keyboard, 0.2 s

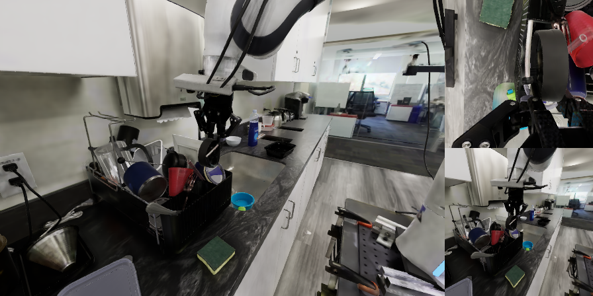R -21 160 473, -9 100 3, -88 -9 46, 24. Camera 441, 0 34 94, 100 0 0

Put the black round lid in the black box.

> d24 r6 w6 x24
